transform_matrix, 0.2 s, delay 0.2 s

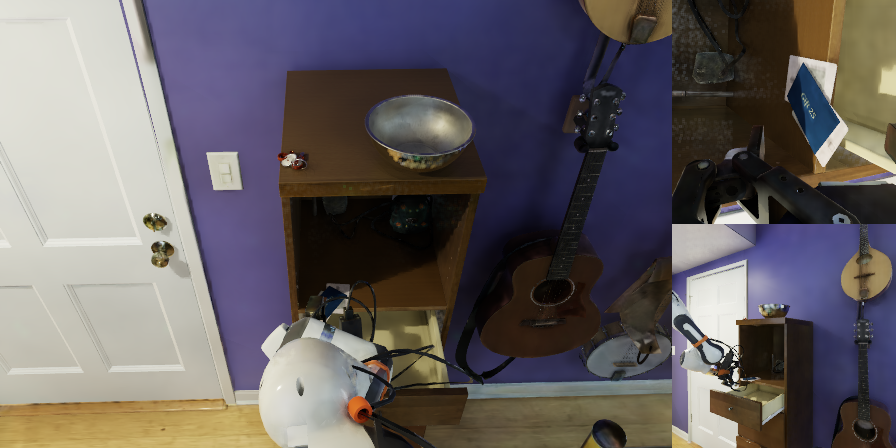R 521 45 256, 90 -13 -42, -43 -11 -89, 87. Camera -207 2 1199, 74 2 -68, 3 -100 0
matrix: -0.065 -0.433 0.899 0.521 -0.985 -0.114 -0.127 0.045 0.157 -0.894 -0.419 0.256; gripper: 0.087

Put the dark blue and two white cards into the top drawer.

matrix: -0.065 -0.434 0.899 0.523 -0.985 -0.114 -0.127 0.046 0.157 -0.894 -0.420 0.250; gripper: 0.047
